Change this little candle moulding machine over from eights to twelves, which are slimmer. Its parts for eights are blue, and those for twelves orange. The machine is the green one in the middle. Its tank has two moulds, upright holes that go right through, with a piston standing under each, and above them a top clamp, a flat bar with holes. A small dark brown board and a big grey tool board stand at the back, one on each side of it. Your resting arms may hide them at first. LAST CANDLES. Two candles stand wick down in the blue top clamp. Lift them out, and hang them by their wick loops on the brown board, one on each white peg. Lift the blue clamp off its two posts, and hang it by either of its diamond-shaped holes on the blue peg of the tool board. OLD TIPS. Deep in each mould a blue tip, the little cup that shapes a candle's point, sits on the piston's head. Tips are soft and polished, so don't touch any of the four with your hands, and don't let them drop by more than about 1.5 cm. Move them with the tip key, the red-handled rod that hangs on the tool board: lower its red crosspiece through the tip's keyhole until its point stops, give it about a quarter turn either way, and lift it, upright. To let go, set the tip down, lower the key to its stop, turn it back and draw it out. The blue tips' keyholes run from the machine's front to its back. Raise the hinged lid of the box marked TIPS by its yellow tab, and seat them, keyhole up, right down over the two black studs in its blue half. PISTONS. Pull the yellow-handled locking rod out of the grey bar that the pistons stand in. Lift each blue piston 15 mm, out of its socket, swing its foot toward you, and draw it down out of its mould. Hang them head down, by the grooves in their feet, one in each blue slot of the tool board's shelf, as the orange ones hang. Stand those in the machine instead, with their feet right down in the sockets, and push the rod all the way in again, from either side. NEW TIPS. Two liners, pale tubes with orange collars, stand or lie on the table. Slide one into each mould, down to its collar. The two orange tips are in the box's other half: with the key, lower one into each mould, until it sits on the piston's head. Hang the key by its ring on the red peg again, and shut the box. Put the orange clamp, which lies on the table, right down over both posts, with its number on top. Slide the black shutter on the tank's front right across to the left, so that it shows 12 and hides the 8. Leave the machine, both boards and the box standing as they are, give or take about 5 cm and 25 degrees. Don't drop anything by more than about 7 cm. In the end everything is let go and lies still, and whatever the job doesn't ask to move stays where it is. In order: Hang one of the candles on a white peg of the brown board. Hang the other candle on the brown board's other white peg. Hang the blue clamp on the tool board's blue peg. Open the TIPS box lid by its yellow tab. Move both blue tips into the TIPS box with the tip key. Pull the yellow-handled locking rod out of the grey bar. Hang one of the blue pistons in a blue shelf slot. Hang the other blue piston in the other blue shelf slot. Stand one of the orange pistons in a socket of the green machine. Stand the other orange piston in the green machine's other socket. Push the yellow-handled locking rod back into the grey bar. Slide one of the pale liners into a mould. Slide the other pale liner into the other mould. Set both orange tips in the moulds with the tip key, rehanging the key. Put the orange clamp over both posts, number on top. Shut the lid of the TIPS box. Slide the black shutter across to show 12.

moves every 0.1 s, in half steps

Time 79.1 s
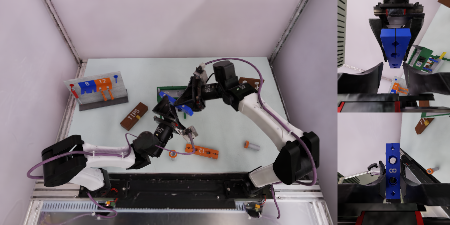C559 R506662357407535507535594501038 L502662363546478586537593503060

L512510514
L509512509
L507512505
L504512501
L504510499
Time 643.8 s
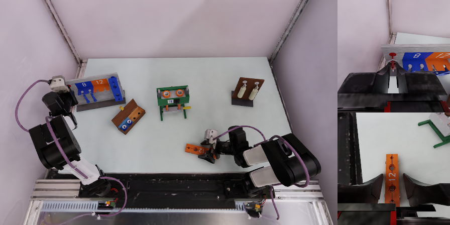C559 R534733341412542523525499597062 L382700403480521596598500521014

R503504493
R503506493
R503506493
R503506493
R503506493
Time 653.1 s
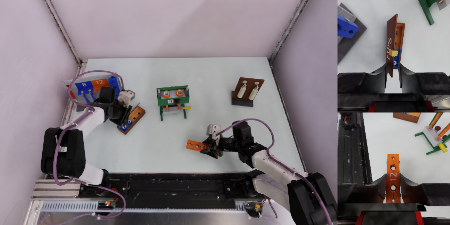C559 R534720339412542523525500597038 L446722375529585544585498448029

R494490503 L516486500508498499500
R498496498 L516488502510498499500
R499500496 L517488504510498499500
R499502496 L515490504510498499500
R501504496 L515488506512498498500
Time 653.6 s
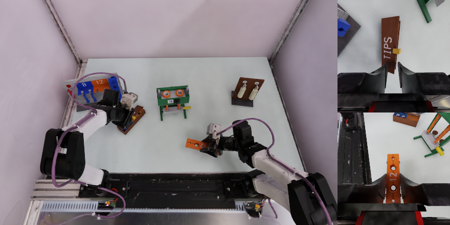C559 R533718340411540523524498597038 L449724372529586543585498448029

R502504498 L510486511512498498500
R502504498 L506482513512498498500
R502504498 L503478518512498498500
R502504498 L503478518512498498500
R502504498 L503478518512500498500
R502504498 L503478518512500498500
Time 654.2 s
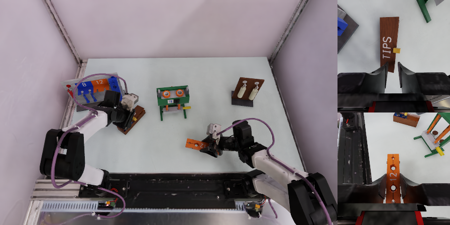C559 R533718340411540523524498597038 L449724372528585544586498448029

L502480516512500498500
R502504498 L502484514510500499500
R502504498 L501492508
hold
R502504498
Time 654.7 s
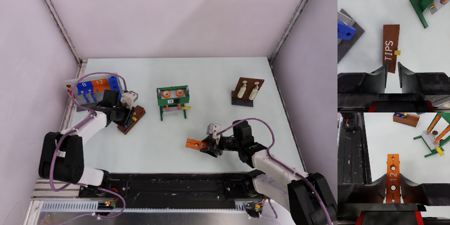C559 R533718340411540523524498597038 L450722374529583548586500448029

L500504498
L499504496
L499504496
L499504496
L500504498
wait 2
L503506495
L507508493
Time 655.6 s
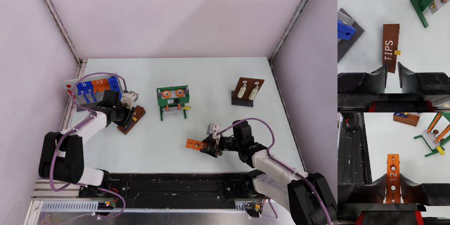C559 R534718340411540523524499597038 L450722374529583548586500448029

L509512493
L511512494
L510512499
L508512501
L506512501
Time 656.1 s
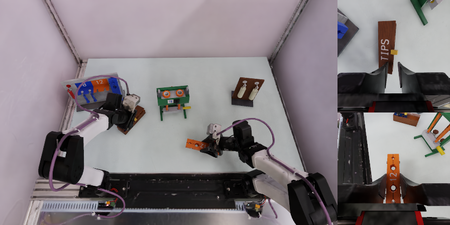C559 R534718340411540523524499597038 L452725372529583547585500448029

L504512501
L504514501
L504514501
L504514501
L502514502
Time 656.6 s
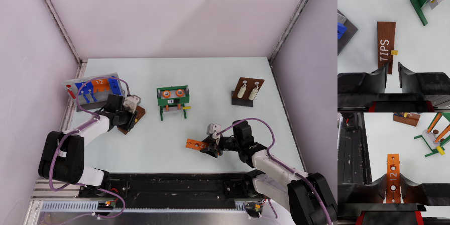C559 R534718340411540523524499597038 L452726372529582549585500448029

L502516500
L502518500
L502518500
L502514500
L500512500
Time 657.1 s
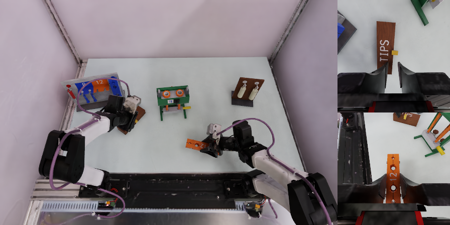C559 R534718340411540523524499597038 L452727372529582549585501448029

L500510500
L500510500
L500510498
L500510498
L500510498
L500510498
L500508498
L499508496
L499508496
L499508496
R486478512500496500490 L500504498
R471454525500490500490 L500500498
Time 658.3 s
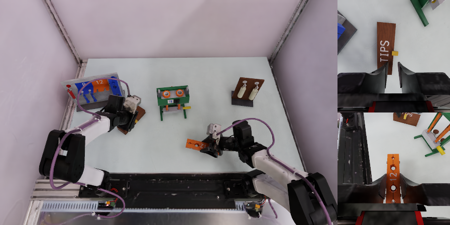C559 R533718340411540522524500597038 L453727372529582549586500448029

R457432539500486500490 L500496498
R447408550505484503490 L500490500
R444408545505482503490 L500484500498500500500
R447414536504480501490 L500478500
R447414534502478502490 L498466498
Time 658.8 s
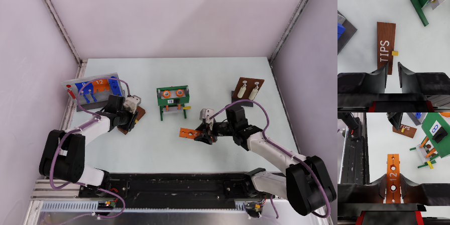C559 R525705349410541516517500599038 L452727372529582549586500448029

R446416532502478500490 L497452494500500500500
R448418530502478500490 L495442497
R440408533502476500490 L504418499513504492500
R433396538500474500490 L510400502520508487500
R433398538500474500490 L519402503527512480500
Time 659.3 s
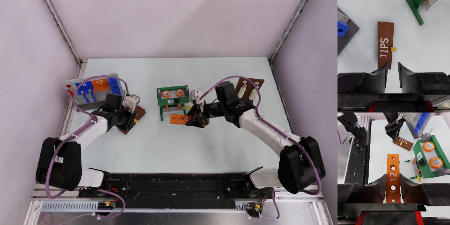C559 R515689360409541506506499600038 L452720370531581550585500448029

R440406531500474500490 L527412504529516475500
R450420518498476500490 L529428504528518473500
R454428519496476499490 L533436501530520471500
R453428525496478499490 L535440501534524469500
R464444516498482500490 L531446501530522473500
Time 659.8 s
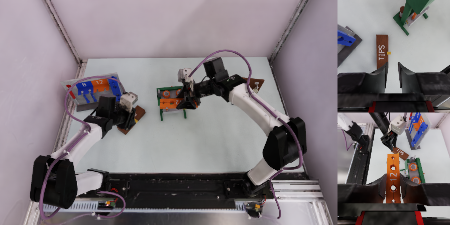C559 R506676369409541498497499600038 L457712370544570557582496443029

R476462516498486500490 L535438507536524470500
R486478514496488501490 L537432507540524468500
R484478529498490500490 L543426504545528465500
R486478543500492502490 L545418503549528462500
R492480526500494502490 L547410505551528460500
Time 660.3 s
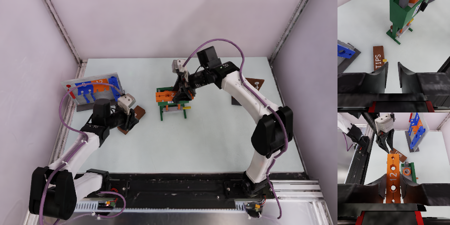C559 R502673377410542492492501600038 L463705369562548562573493432029

R498480510501494504490 L547410503550528458500
R499480496503494504490 L535422503540522468500
R497476490503494504490 L533424501538522470500
R495476495505494505490 L529424502537520474500
R495474495505496505490 L526430498535518475500
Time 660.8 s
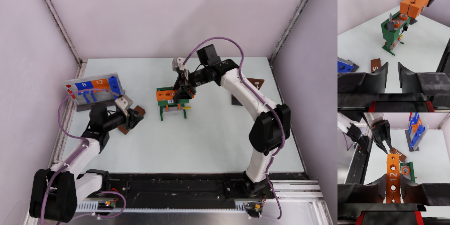C559 R502673378410543491491501600038 L469697370575525562565494424029

R495478497505496505490 L520444497527514480500
R495486497 L516450500526514482500
R497490496 L514456500522512485500
R499494496 L514460498520512485500
L512460496520510485500
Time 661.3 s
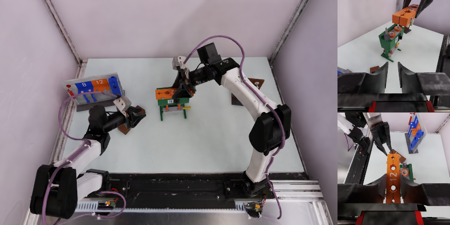C559 R502671378409541491490500599038 L472693370579513559560496420029

L512458496522512485500
L510462497520510487500
L508466497517508491500
L503470495513506494500
L501476496510504497500
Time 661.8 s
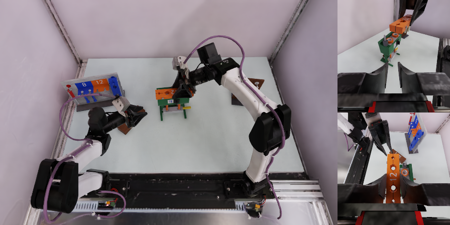C559 R502671378409541491490500599038 L473689370582503557557498418029

L499482496508504497500
L499486496506504499500
L499488496
L497492496
L498492498
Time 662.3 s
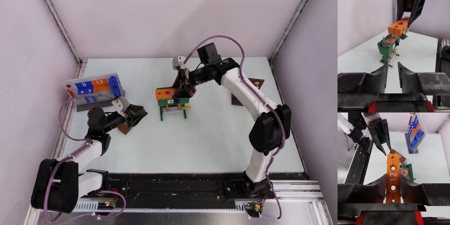C559 R502671378409541491490500599038 L474688370583501556556499417029

L498494500
L498494500
L498494500
L498494500
L500496500
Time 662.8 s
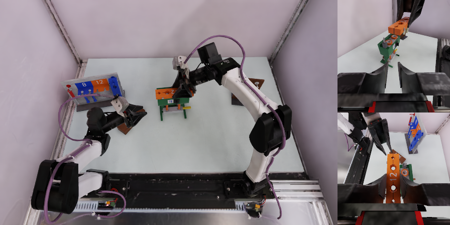C559 R502670377409541491490499599038 L473687370583501555555500417029

R500504500
R500506502
R500506502
R499504508
R498504514
R497504523
R496502529
R495502535
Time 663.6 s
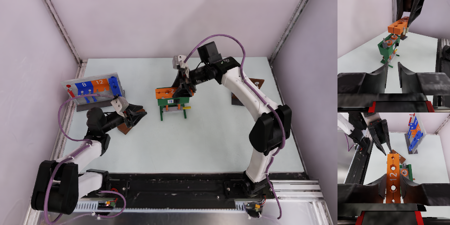C559 R502669378409541491490499599038 L473687370583500555555500417029

R496508539
R495514537
R495514535
R495512533
R495510533
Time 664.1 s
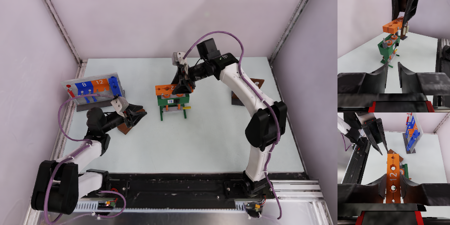C559 R502670382409541492490499600038 L473687370583500555555500417029

R495510533
R495510533
R495512531
R494514529
R494516527
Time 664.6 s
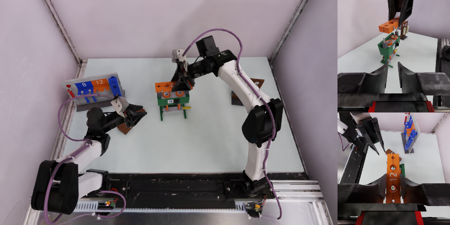C559 R501670386409542492491499600038 L473687370583500555555500417029

R494516525
R494516525
R496516525
R495514521
R497516519
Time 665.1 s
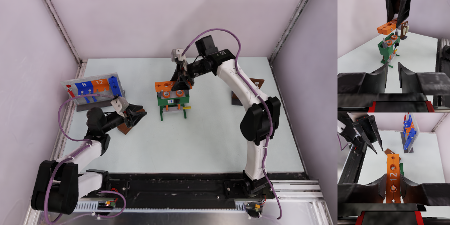C559 R501672388409542492491499600038 L473687370583500555555500417029

R496516517
R496518515
R496520515
R496522515
R496524515
R496528515
R496528515
R496526515
R496522515
